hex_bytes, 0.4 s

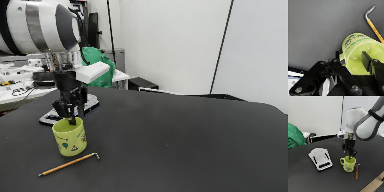R -219 277 404, 2 100 -2, -16 -2 -99, 47. Camera 374, 1 43 90, 100 -2 0

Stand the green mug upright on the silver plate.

7FE8048678047F97F2834
